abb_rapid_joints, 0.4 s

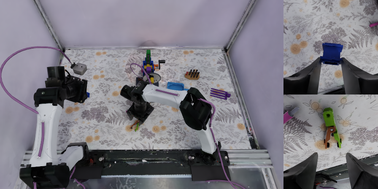R joints 57 119 93 -64 0 92, 187 47 59, 0 1 -100, -58 -82 -1, 52. L joints 4 58 66 -59 16 18, 240 292 238, 63 -22 -74, -33 -94 0, 35. Camera -192 20 958, 51 0 -86, -1 -100 0
T_ROB_R: MoveAbsJ [56.9,119.2,93.2,-63.7,-0.3,92.0], vmax, fine, tool0;
T_ROB_R: g_MoveTo 51.6;
T_ROB_L: MoveAbsJ [4.3,57.9,66.4,-59.4,16.2,18.1], vmax, fine, tool0;
T_ROB_L: g_MoveTo 35.4;

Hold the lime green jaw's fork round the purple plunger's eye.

T_ROB_R: MoveAbsJ [56.9,120.2,89.7,-59.6,-0.7,92.1], vmax, fine, tool0;
T_ROB_R: g_MoveTo 46.1;
T_ROB_L: g_MoveTo 24.3;
